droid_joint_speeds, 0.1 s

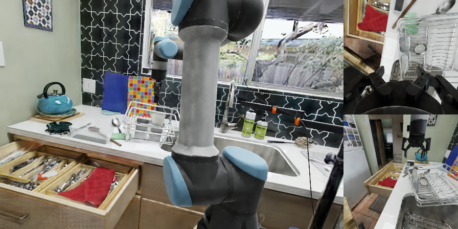R joints -216 -78 92 -104 -90 -77, 544 -226 255, 1 0 -100, 66 -76 1, 85. Camera -121 486 457, 59 -76 -27, -76 -64 11

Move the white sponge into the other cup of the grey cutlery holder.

[-0.01, 0.02, -0.03, 0.05, 0.00, 0.00, 0.00]
